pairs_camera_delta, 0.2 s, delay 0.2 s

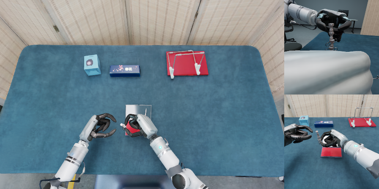R -75 142 770, -99 12 0, -11 -94 34, 9, tips -12 99 105, -33 115 132, -34 87 88, -48 86 75, -63 84 62. L -110 127 719, 100 -7 -5, -5 -93 37, 28, tips 8 103 112, 29 126 136, 35 91 91, 42 91 65, 60 93 55. Camera 867, -1 -38 -92

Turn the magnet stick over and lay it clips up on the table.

R: position x=-2 y=+0 z=-4 rotation rx=-3.3 ry=-2.2 rz=+4.1 grip=-9 thumb thumb_x=+0 thumb_y=+0 thumb_z=+0 index index_x=+0 index_y=+0 index_z=+0 | L: position x=+12 y=-2 z=-1 rotation rx=+0.3 ry=-0.5 rz=-0.2 grip=-4 index index_x=+0 index_y=-1 index_z=+0
